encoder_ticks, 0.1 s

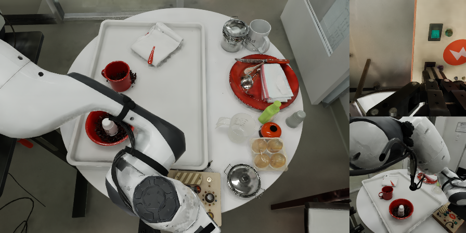R joints -30 77 -1 -57 14 147 -34, 705 -394 46, 27 -2 -96, 11 99 1, 0. Camera 643 -440 741, 2 45 -89, 100 -7 -1
1707,2920,2039,1395,2206,3724,1658,0

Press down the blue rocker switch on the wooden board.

1708,2922,2037,1393,2205,3731,1661,0
